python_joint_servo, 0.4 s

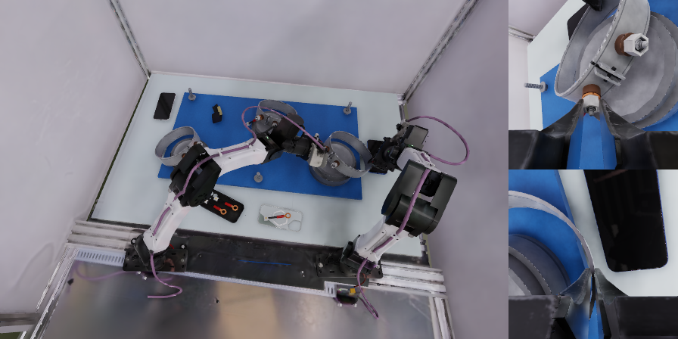R joints -28 99 57 -17 -18 5, 361 -427 56, 58 4 -81, -36 -88 -30, 5. L joints -50 136 106 2 33 63, 368 -232 123, 6 -92 -39, -70 24 -67, 16. Camera -149 -25 937, 47 3 -88, 3 -100 -1
right.servo_j([-0.487, 1.722, 1.000, -0.295, -0.312, 0.093])
right.gripper.move(0.005)
left.servo_j([-0.880, 2.375, 1.846, 0.031, 0.584, 1.093])
left.gripper.move(0.016)

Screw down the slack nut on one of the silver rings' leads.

right.servo_j([-0.487, 1.721, 1.000, -0.297, -0.307, 0.098])
right.gripper.move(0.000)
left.servo_j([-0.893, 2.337, 1.676, 0.147, 0.537, 1.998])
left.gripper.move(0.000)
